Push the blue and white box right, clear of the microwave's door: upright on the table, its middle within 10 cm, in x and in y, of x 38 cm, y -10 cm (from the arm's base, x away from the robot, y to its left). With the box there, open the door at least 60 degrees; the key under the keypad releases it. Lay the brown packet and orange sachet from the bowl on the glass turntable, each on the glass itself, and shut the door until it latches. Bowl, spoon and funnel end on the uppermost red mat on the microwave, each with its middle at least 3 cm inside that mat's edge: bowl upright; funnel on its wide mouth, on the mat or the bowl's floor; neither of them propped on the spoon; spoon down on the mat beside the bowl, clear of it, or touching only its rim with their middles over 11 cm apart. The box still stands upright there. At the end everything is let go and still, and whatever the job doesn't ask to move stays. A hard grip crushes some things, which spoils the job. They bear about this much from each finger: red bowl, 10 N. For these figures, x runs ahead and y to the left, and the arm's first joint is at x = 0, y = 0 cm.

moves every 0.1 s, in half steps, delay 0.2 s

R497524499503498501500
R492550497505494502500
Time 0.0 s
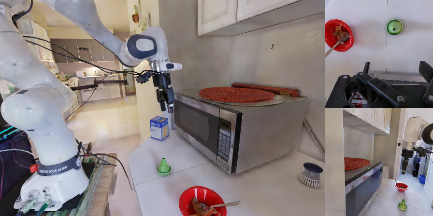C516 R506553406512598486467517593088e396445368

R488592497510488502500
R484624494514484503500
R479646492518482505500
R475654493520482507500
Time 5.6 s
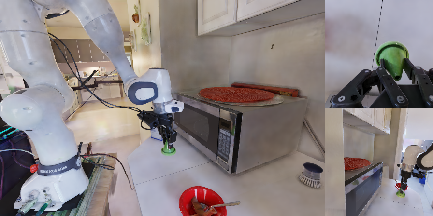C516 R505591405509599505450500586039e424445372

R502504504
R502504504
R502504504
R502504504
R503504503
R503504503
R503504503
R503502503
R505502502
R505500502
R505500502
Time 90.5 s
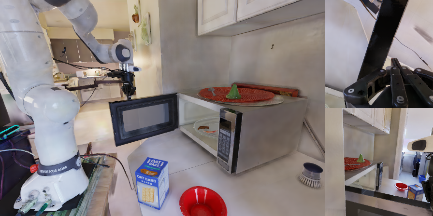C516 R448553482499600498426500568000e411444377

R508504514
R504504509
R502502504
hold
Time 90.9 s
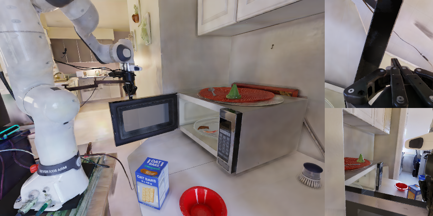C516 R450553485500600500427500569000e412445378

hold
R497498497
R497498497
R497498497
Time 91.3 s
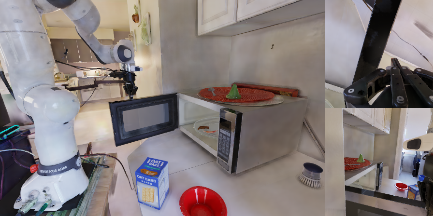C516 R450554485500600500427500569000e412445379

R498498496
R500498496
R500498496
R500498496
R498498496
R498498496
R504498483
R509498470
R514500457
R515500448
R517500438
R517500434500498500500
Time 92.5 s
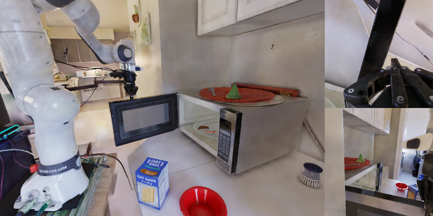C516 R452553482500600500429500570000e412444377

R525500402502504499500
R531500374502508499500
R531500345503510501500
R529500329503510501500
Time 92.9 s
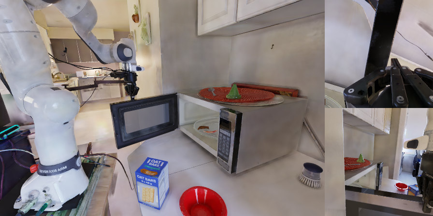C516 R456553472501600499431501572000e408444370

R542500330506510499500
R554500337509510496500
R575500350511512491500
R592500360512510488500
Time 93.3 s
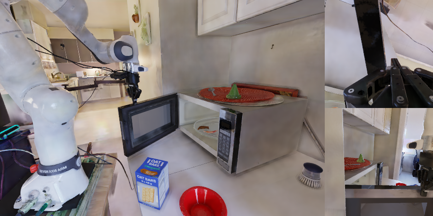C516 R463553450500600499436501577000e401445357

R607502374513510484500
R615504383514510483500
R625506396514510481500
R632506406514510481500e492498517
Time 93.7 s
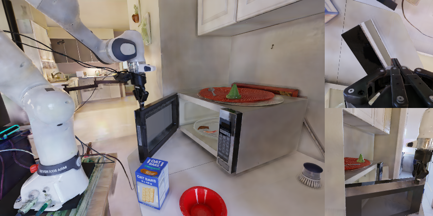C516 R479553430506600504443500582000e394447349

R635506420512508482500
R639506429510508483500
R640510442508508483500
R645510453504508485500
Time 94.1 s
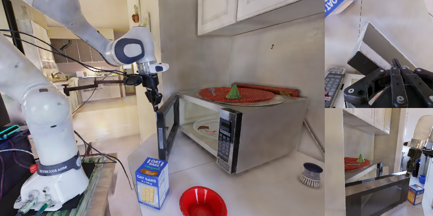C516 R498553417516598511449499586000e394447349

R645510464503506486500
R646510470503506486500
R641510479501506487500
R637510485502506488500
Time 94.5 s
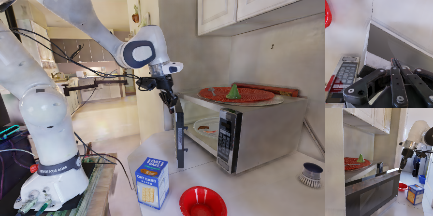C516 R516553410524596514454498589000e402445354

R633510491502506488500
R632510493504506489500
R621510498505506491500
R614510501503508492500
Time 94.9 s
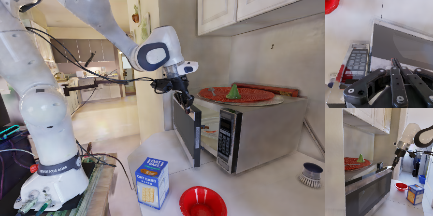C516 R533553408530594514459500591000e413444360

R597510504503506492500
R585510505502504495500
R570510500
R564508496
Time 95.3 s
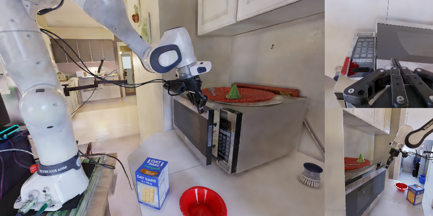C516 R546553408534593513463500593000e422445366

R558506493
R553506492
R541506493
R529508496
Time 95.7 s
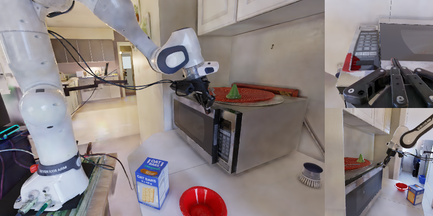C516 R552553407535593513464500593000e427446369

R519508498
R514508498
R514506498
R514506498
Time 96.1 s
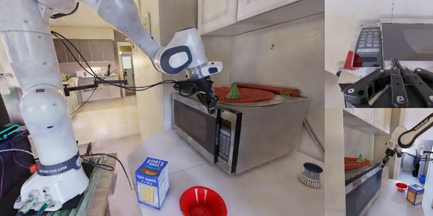C516 R554554407535593513464501593000e429446370

R514504498
R513502499
R512500502
R510498502
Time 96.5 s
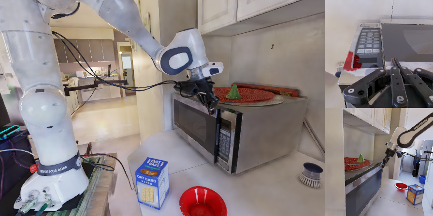C516 R555554406534593514463500593000e429446371

R508498503
R508498503
R505498502
R505498502
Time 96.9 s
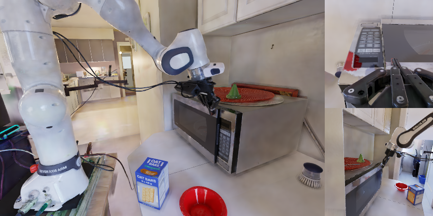C516 R556555406534593514462500593000e430446371

R505498502
R503498503
R503498503
R503498501
R503498501
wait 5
R505498502
R506498504
R508498503
R511498504
R511498504
R511498506
R511498506
R511498506
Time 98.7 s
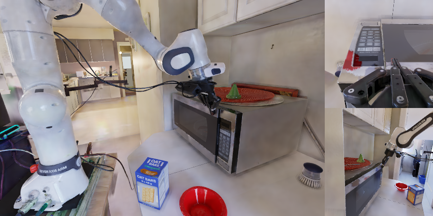C516 R556555407534593514463500593000e431447372

R511498504
R508498503
R506498504
R503498503
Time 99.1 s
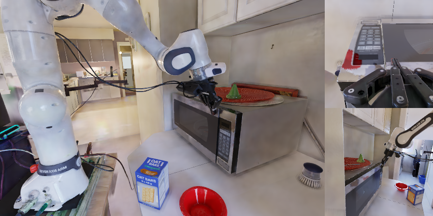C516 R558555407534593514463500593000e431447372

hold
hold
hold
hold
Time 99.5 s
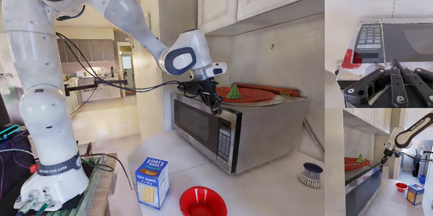C516 R558555407535593514463500593000e432447373

hold
R498498501
R498498501
R498498501
R498498501
R472498490
R446498480
R416516456486508504540
R385536434473518507540
R376564419456530515536
